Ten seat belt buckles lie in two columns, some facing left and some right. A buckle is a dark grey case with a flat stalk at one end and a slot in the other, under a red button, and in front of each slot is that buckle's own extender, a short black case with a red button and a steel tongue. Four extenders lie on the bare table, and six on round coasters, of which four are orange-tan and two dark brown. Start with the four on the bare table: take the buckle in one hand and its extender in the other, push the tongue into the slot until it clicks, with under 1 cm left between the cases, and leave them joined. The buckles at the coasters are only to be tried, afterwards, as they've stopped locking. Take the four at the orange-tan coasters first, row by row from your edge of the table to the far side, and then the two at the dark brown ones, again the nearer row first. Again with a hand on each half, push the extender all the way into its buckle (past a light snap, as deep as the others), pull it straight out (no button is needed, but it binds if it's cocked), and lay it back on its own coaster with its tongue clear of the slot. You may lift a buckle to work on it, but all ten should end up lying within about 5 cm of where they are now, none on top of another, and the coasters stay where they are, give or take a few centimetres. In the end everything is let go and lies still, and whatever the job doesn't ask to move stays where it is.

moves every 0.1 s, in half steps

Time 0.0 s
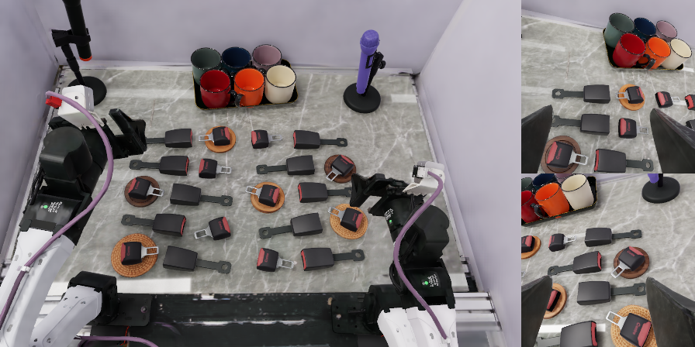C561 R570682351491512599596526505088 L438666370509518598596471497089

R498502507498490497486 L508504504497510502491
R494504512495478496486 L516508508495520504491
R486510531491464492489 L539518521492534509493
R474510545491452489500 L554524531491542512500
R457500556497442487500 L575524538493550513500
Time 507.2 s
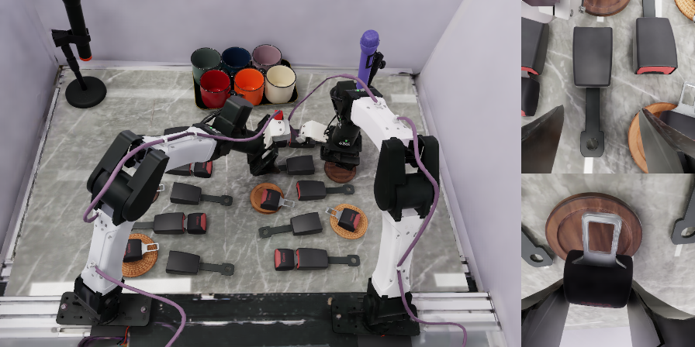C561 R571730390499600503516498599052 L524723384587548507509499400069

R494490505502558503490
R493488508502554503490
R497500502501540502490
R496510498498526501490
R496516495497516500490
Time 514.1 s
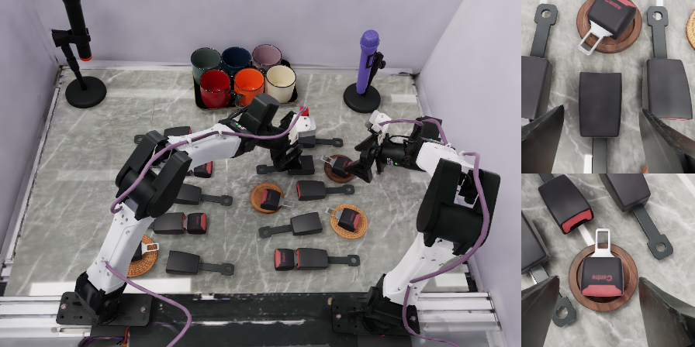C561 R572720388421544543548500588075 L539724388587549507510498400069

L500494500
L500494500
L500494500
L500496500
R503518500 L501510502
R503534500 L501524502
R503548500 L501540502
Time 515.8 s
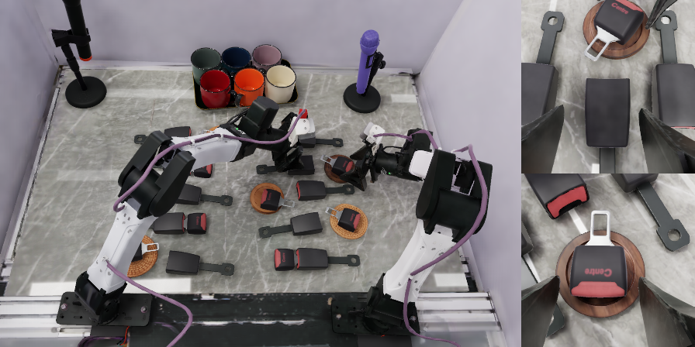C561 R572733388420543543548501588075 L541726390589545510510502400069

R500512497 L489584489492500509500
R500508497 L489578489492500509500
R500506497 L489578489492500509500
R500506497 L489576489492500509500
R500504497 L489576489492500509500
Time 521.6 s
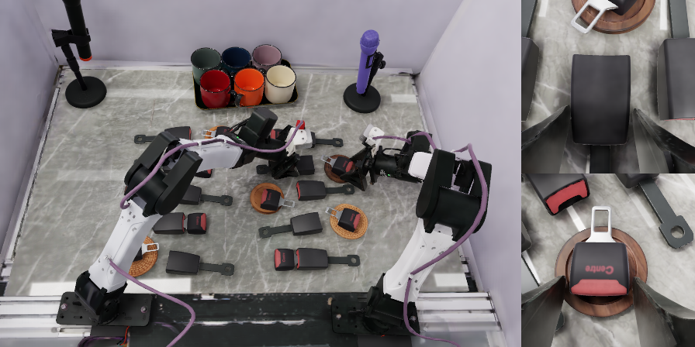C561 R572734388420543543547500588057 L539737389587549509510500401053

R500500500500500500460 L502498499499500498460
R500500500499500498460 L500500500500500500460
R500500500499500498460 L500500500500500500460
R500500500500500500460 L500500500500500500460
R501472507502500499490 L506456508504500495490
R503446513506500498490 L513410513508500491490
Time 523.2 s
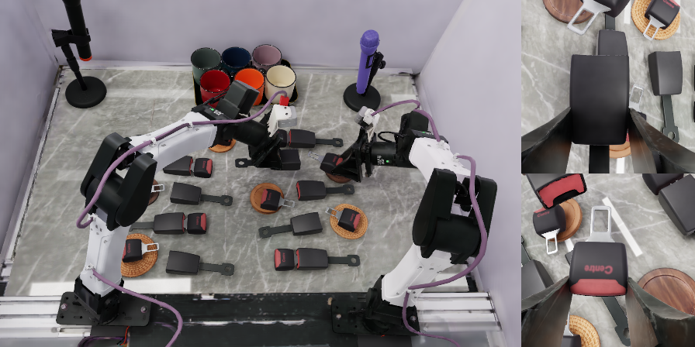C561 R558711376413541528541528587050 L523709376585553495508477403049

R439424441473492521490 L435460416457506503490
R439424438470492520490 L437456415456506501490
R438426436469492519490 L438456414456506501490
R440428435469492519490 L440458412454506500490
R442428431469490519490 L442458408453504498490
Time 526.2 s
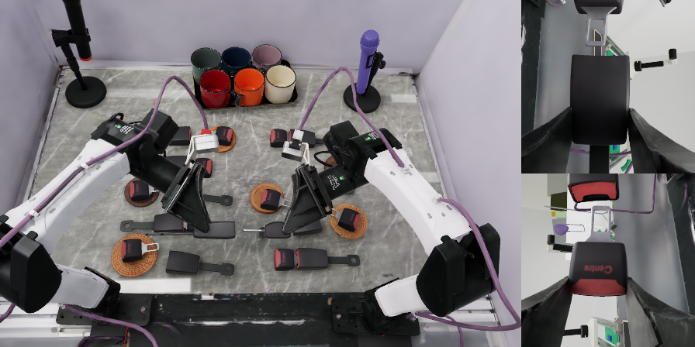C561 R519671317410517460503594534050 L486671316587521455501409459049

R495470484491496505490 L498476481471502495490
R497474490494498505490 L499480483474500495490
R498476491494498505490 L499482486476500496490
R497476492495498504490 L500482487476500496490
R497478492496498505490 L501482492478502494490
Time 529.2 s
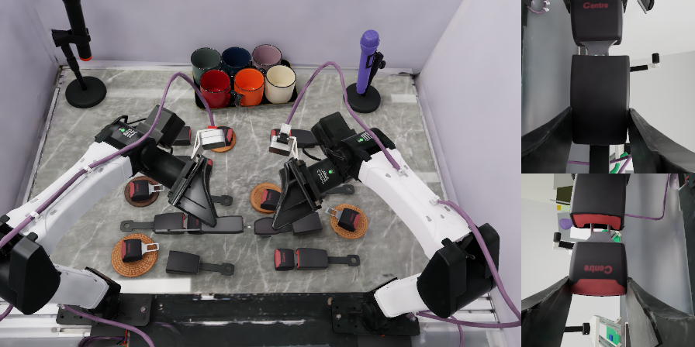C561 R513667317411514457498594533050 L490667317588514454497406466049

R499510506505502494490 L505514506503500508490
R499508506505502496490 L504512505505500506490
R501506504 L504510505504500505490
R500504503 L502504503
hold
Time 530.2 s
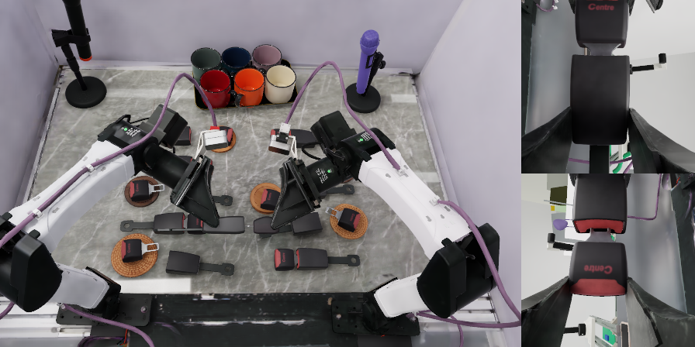C561 R513669318411516458500593536050 L490669317587518454500407464049

R500500497501500502490
R497500500502498503490 L503498500503500498490
R496498501505498504490 L505498504505502496490
R492500503506496505490 L508498504506502495490
R490498503508496507490 L509496505508502494490
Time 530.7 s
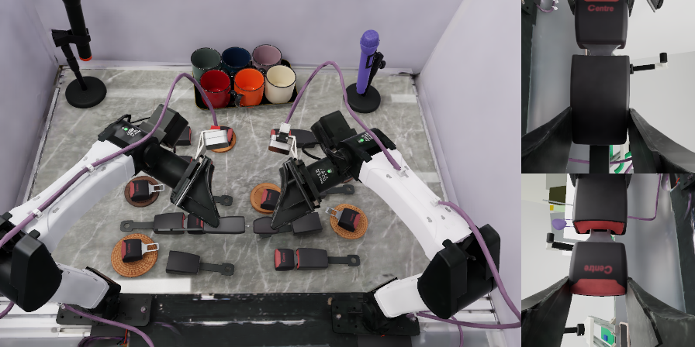C561 R513669318411517458500593537050 L490669317587518454499407463049

R488498504509496508490 L511498507508504491490
R485496507511494511490 L515496509510504490490
R483496508513494513490 L516496511511504489490
R482496509514494515490 L517496509513504487490
R482496509513494513490 L517496509513504487490
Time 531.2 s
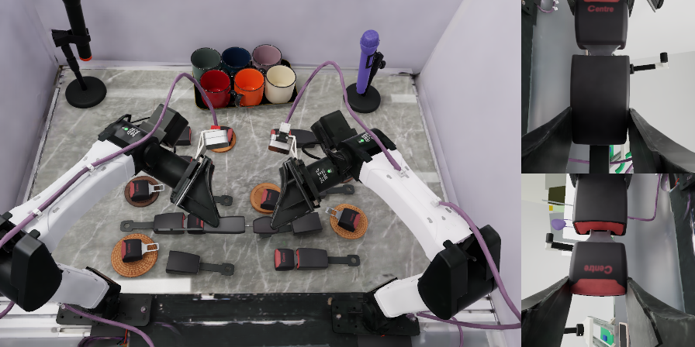C561 R513668318411517458500593537050 L490669317587518454499407463049

R483496508513494513490 L517496509513504487490
R483496508513492513490 L517496509513504487490
R483496508513492513490 L517496509513504487490
R483496508513492513490 L517496509513504487490
R483496508513492513490 L517496509513504487490
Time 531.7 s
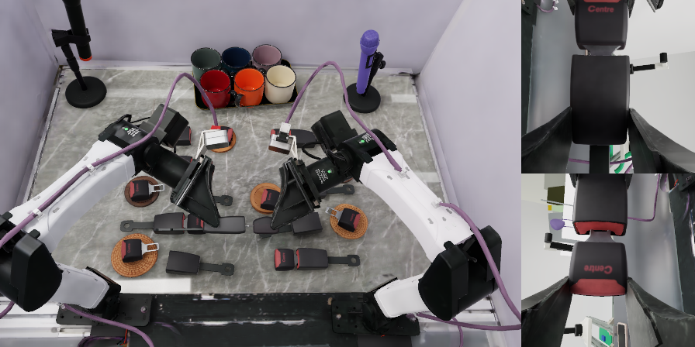C561 R513669318411517458500593538050 L490669317587518454499407463049

R483496508511494511490 L516496511513504487490
R482496509511494511490 L516496511513504487490
R482496509510494513490 L516496511513504487490
R482496509511494511490 L516496511513504487490
R482496509513492513490 L516496511513504487490
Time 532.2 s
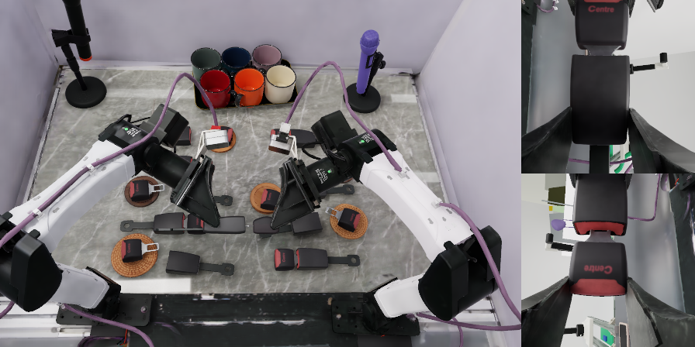C561 R513668318411517458500593537050 L491669317587518454500407463049

R482496509514492515490 L516496511513504487490
R482496509513492513490 L516496511513504487490
R480496510514492515490 L519496511515506486490
R479494512518492517490 L520494513516506485490
R476494511519490518490 L524494514519506483490
R474494512520490520490 L527494515519508483490
R473494514520490520490 L527494515521508481490
R471494515522490521490 L528494516523508480490
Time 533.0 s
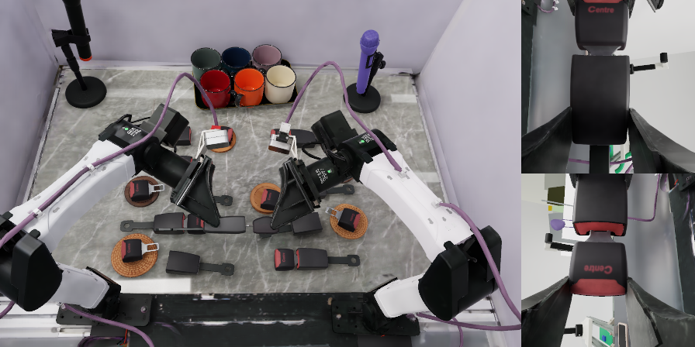C561 R513669319411517458500593538050 L491669318587518454499407463049

R473494514520490520490 L527494515521508481490
R473494514522490521490 L527494515521508481490
R473494514520490520490 L527494515521508481490
R473494514520488520490 L527494515521508481490
R474494512520490520490 L527494515521508481490
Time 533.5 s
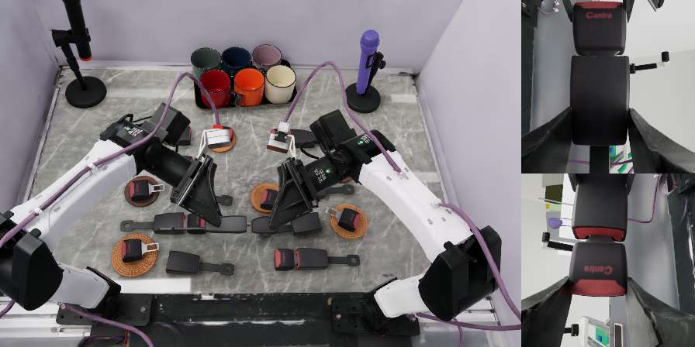C561 R512669319411517458499592540050 L491669318587518454498408461049

R479492512516490518490 L523494513518506484490
R479492512516490518490 L521494514518506484490
R479492512516490518490 L521494514518506484490
R479492512515492516490 L523494513518506484490
R479490512515492516490 L523494513519506483490
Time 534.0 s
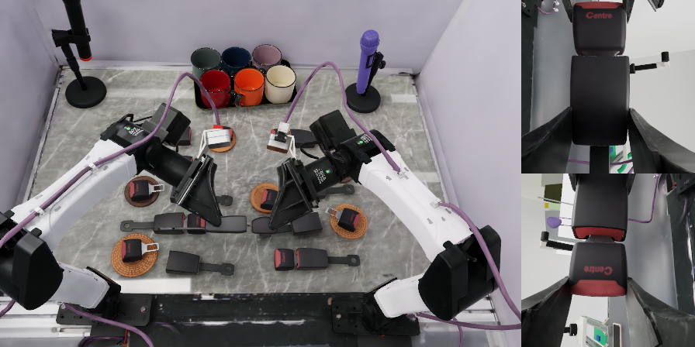C561 R512669319411517458498592540050 L491669318587518453498408462049

R479490512515492516490 L521494514519506483490
R479490512515492516490 L520494513519506483490
R479490512515492516490 L520494513519506483490
R477490513515492516490 L521494511519506483490
R479490512515492516490 L521494511518506484490
R487498515513496510490 L515496516514502489490
R493504518510502503490 L509500521512496496490
R499504516504504499490 L502500516506496498490
R504504512499506496490 L497502512501494502490
R509504508495508494490 L491502507495492506490
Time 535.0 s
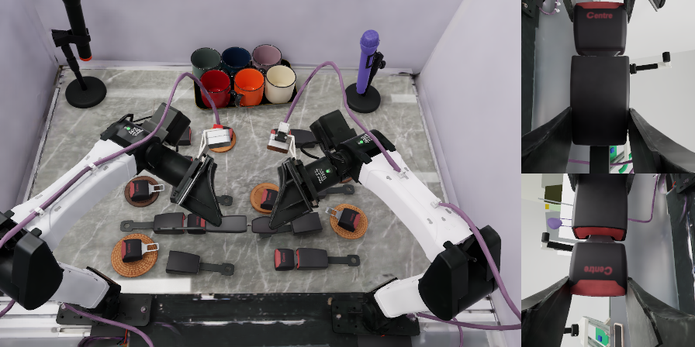C561 R512669319411517458499592539050 L491669318587518454498408461049

R514504502491508492490 L484502502489492509490
R517504499487508490490 L480502497486492511490
R522506496483508488490 L477502493481490515490
R525506493480510487490 L471502489478488517490
R530506490475512484490 L467502487472488519490
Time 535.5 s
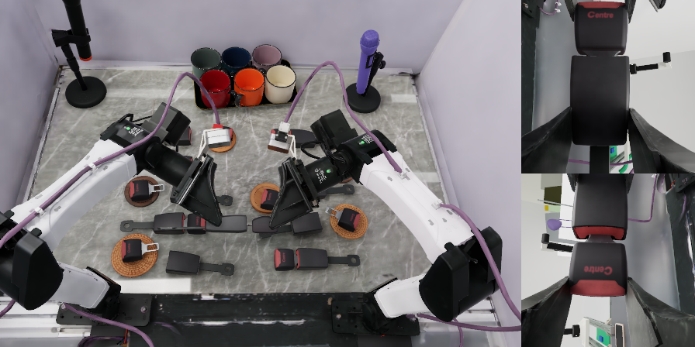C561 R512669319411518459500592539050 L491669318587518454499408461049

R531506488474512482490 L465502484470488520490
R535506486473512481490 L463502481467486523490
R532506486473512481490 L464502483469486522490
R532506486473512481490 L464502483470488520490
R500500500500500500490 L500500500500500500490
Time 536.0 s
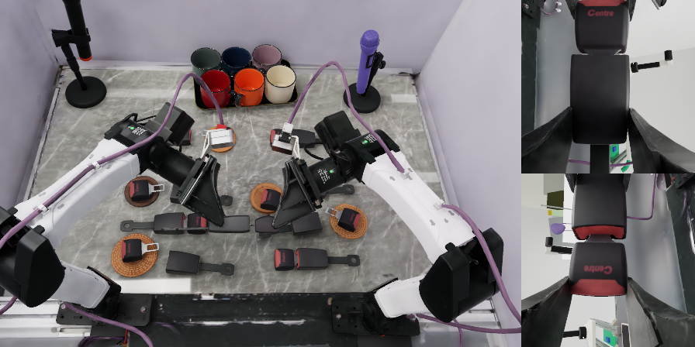C561 R514669319410519460503593536050 L492670318586519453498408460049

R500500500500500500490 L500500500
hold
R504500499495502496490
R504500499
R505500494493500498490 L496500495497500502490
R505498486493498498490 L494498489492502503490
R511500484488500494490 L489500486488500507490
R515500481484502492490 L485500484485498509490
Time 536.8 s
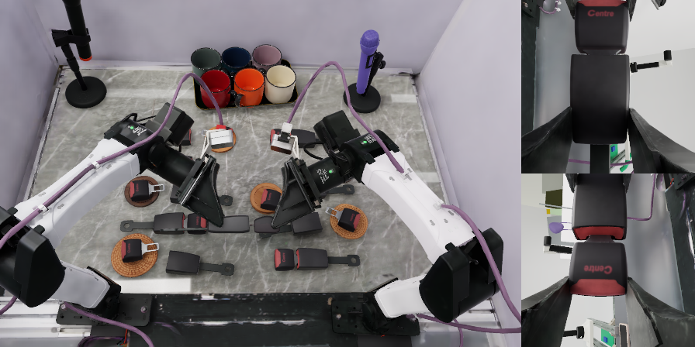C561 R514669319410519460503593537050 L492670318586519453498408461049

R521500481481504489490 L481500482480496513490
R523500477479506486490 L476502478477496516490
R527500476476506486490 L472502476473494518490
R530502474474508482490 L468502474470492520490
R532502470470508480490 L462502471466492524490
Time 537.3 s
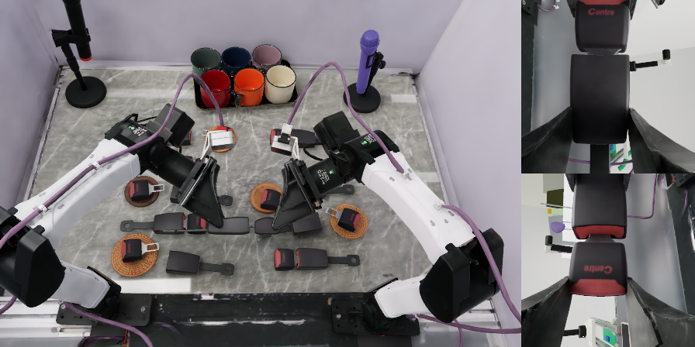C561 R514669318410519460504593536050 L492670317586519452499408462049

R538502468464510477490 L460502468462490527490
R537502469466510478490 L460502468464490525490
R538502468464510477490 L460502471465490527490
R526502475477506483490 L468504474473492521490
R515504483484502489490 L478510482478494517490
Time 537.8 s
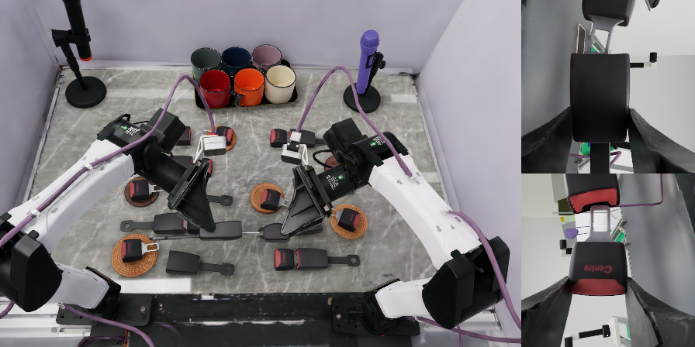C561 R518668314411522461513596523050 L488669314585520452508404473049

R509506493489502493490 L484510489484496512490
R506506495494502495490 L487510493487496510490
R506506498495502496490 L488510494489496509490
R506506498495502496490 L489510496491496507490
R504504499 L489510496492496506490
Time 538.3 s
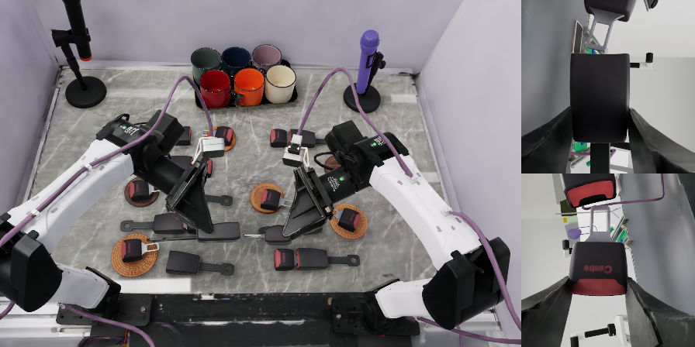C561 R519669314411522461516597520050 L487669313585521452511403477049

L492510496494496505490
L494508495495498504490
L496504495
hold
hold
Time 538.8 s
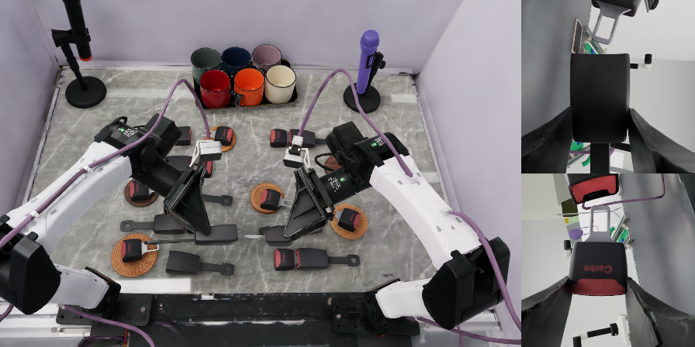C561 R519669313411523461516597519050 L486670313585522453513403479049

hold
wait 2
R501508514507502502490 L506506511506500501490
R504514528512504503490 L512514521513502500490
R512528551521510504490 L519530541524502502490
R520542568529514505490 L525542559533502500490
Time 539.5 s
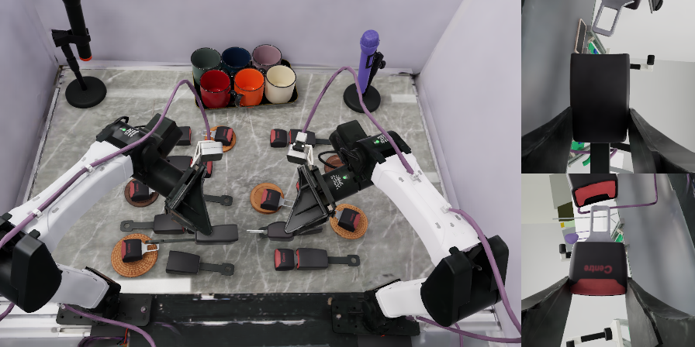C561 R521671317409523465516596523050 L487673314585524453516404478049

R520540565531514504490 L525540562536502500490
R521544567535512503490 L531538570543502497490
R521546570538510503490 L535536574549504495490
R521548573538508503490 L537536577548504493490
R526552579537508502490 L542542581549506495490
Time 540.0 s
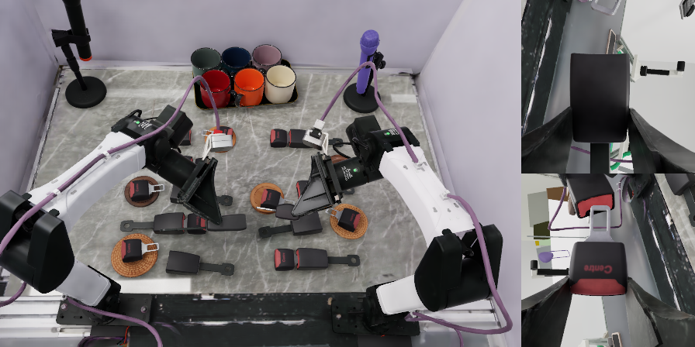C561 R526679330406527479517591537050 L490681324584534458518409463049

R528552579540508502490 L546544583549508495490
R529548576541508501490 L548540582552508495490
R533548578543506500490 L552542586554508494490
R533550578544504499490 L555542584554510494490
R534550577543504497490 L556540583554510494490
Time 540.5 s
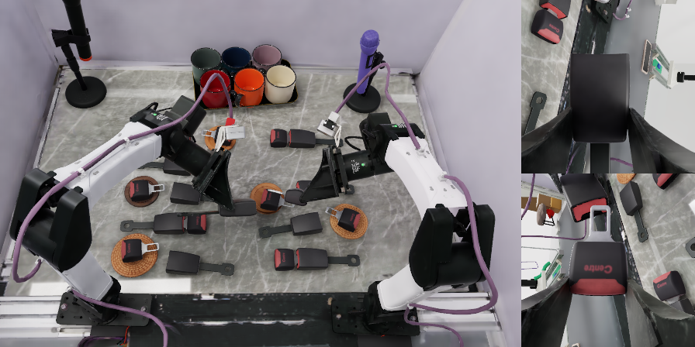C561 R532688343405530490521583552050 L496691337583543464519418446049

R537548580546504497490 L562540586554510494490
R538542582548504496490 L564540587555510493490
R538540579548502496490 L564538587552510492490
R540542581548502493490 L567538587554510491490
R542540584549500492490 L569538589555510493490
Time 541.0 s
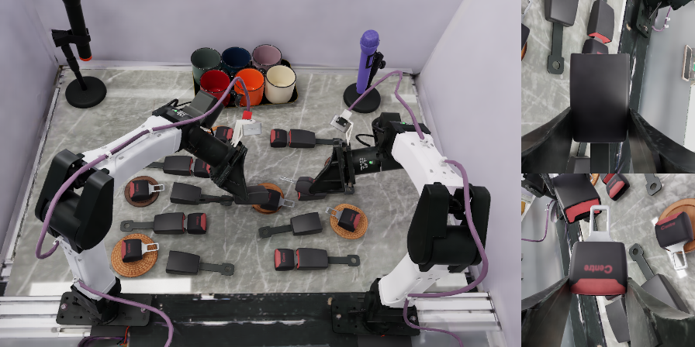C561 R540698355406533501525570567050 L503701349581551471518431430049

R542536581549500492490 L570534587555510493490
R545536581549500492490 L576532588557510492490
R547538580548500490490 L577532590555510490490
R546536576548500490490 L576530588555508490490
R549538576549498488490 L580530590555508490490
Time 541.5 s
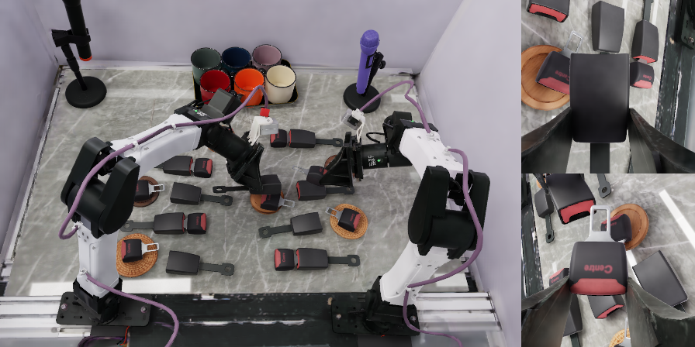C561 R549706366407535510529552580050 L512711361580556479516446417049

R552538576549498488490 L583528590557508489490
R550538575547498486490 L584524589557508489490
R553538572547498486490 L587524590559508488490
R555540571546496485490 L590522590559506488490
R555536568546496485490 L590518590559506488490
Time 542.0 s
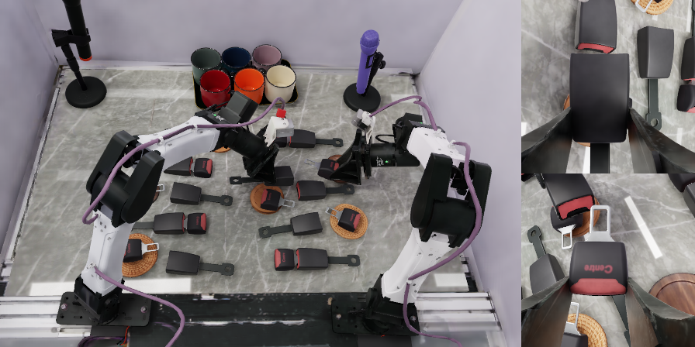C561 R558715376409538518531532589050 L522721372580559488513464408049

R558540569545496483490 L593518590560506486490
R560542565547496482490 L593516590562504485490
R558538562545496483490 L592512586560504486490
R557532557541498484490 L584504579556502487490
R554526550536498485490 L576496572553502487490
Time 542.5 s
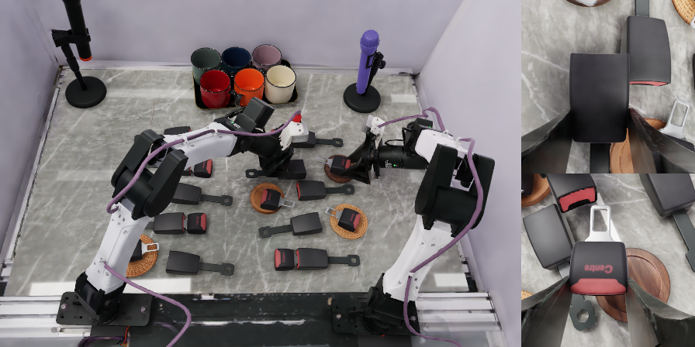C561 R569724383412541526533512594050 L532730382580560499511483402049

R537514542527498486490 L561482559545502486490
R523516533521498491490 L550484548536502487490
R511520527515498493490 L542488538530502487490
R504518522510498497490 L541486534527504489490
R503522518508498497490 L539492531524504489490
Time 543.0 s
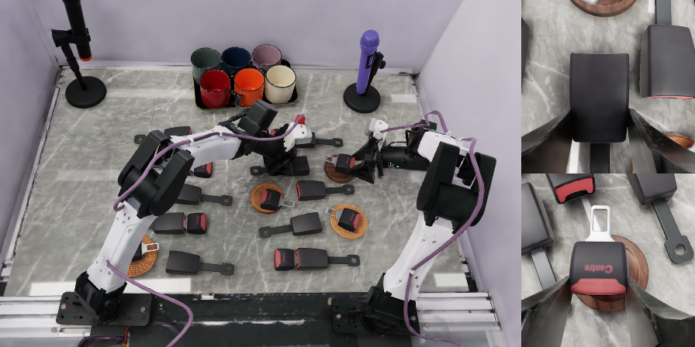C561 R572728386414542529532502595050 L534733386581558504511490401049

R503524513 L535498526523504490490
R501524512 L537498525523504490490
R502524509 L534494524523504490490
R501524507 L533498523523504490490
R499524506 L532500521521504491490
